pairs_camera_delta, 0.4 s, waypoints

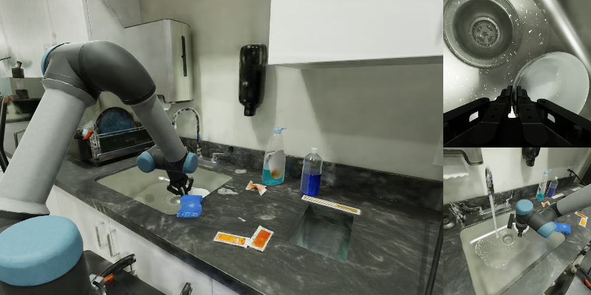R -168 227 1015, 27 91 32, 94 -32 12, 6. Camera 413, -1 -96 -28

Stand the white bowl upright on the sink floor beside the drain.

position x=+0 y=+5 z=+1 rotation rx=+0.1 ry=-0.5 rz=-0.2 grip=-6
